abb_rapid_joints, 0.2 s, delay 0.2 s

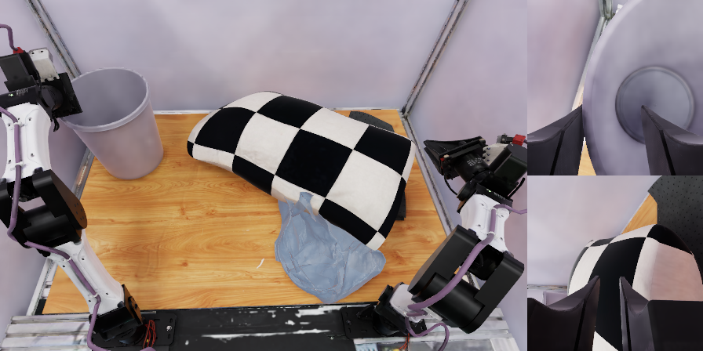R joints -43 76 50 10 -47 53, 363 -443 250, 97 10 -20, -14 -42 -90, 18. L joints 23 113 114 -35 6 4, 513 505 261, 79 23 -56, 27 -96 0, 47. Camera -147 0 868, 57 -2 -82, -3 -100 1
T_ROB_R: MoveAbsJ [-42.6,76.2,49.9,9.7,-47.3,53.2], vmax, fine, tool0;
T_ROB_R: g_MoveTo 17.6;
T_ROB_L: MoveAbsJ [22.6,112.9,113.7,-34.8,5.8,3.9], vmax, fine, tool0;
T_ROB_L: g_MoveTo 47.4;

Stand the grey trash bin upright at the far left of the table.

T_ROB_R: MoveAbsJ [-36.9,85.1,61.1,8.5,-45.7,43.7], vmax, fine, tool0;
T_ROB_R: g_MoveTo 9.1;
T_ROB_L: MoveAbsJ [21.3,96.8,100.1,-30.0,9.8,4.7], vmax, fine, tool0;
T_ROB_L: g_MoveTo 52.6;
